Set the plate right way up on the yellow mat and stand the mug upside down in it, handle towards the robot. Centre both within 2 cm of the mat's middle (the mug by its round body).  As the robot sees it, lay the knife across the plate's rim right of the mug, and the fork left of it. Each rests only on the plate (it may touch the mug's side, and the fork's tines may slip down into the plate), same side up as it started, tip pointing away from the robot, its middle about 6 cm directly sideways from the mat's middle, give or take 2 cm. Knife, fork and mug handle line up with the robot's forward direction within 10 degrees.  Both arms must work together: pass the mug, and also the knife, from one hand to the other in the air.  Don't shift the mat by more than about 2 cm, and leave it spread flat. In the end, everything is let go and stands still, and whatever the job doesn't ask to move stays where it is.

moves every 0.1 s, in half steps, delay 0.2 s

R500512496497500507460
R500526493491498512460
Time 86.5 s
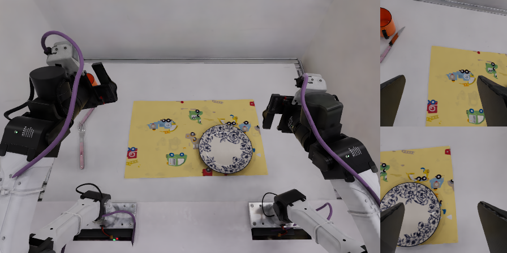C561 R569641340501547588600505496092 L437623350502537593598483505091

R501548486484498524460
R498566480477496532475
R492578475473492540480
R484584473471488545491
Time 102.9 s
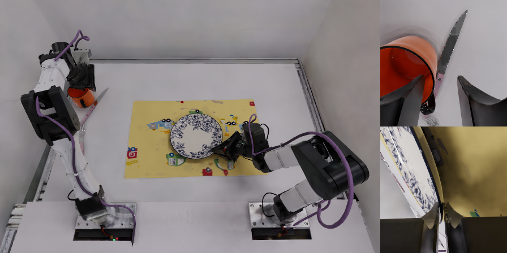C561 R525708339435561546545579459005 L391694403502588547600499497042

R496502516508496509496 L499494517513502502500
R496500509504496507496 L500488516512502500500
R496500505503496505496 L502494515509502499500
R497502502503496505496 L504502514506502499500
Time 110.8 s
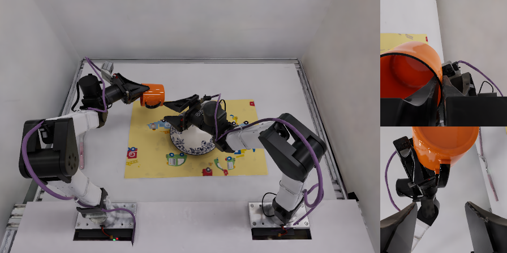C561 R479667361421513560494596472059 L463662381576511564524404487006

R500484500 L509440488520498490495
R502492499 L508440490518496491495
R502494499 L506442494519496493495
R502496499 L504446495517496494495
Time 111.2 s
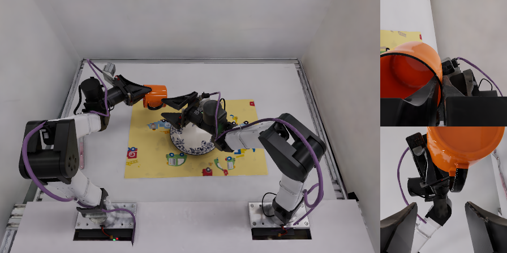C561 R478663361420509560491596474059 L465661379577507563521403486006

R502496499 L499448498519494496495
R502496499 L497452499517494497495
R501496497 L497454499515494498495
R501496497 L497452499515494498495
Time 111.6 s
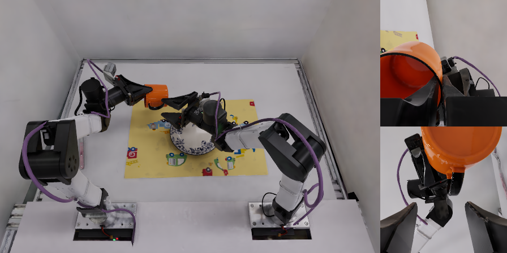C561 R478663361420509560491596474059 L466660378578506563519403485006

R501496497 L497456499515496498495
L498470501511496498495
R499504498 L499490503
R499508498 L500504504
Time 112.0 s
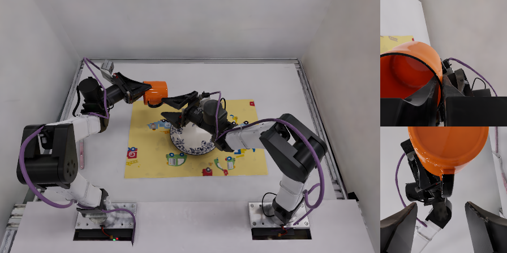C561 R478662361420507560490596475060 L466653378577500564519404478006

R500508500 L499508503
R500508500 L499508503
R500506500 L499508503
R500504500 L499508503
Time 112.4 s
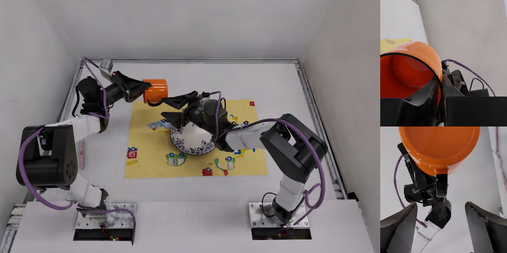C561 R478662361420508560490596474060 L466653378577500564519404477006

R500504500 L498508501
L500508500
L500508500
L498508501
L500508500
R486500504505500504500 L500508500
R474498507509498507500 L500506500
R464496510510498508500 L500506500
R458500509507498508500 L501504502
R460504508505498504500 L501504502
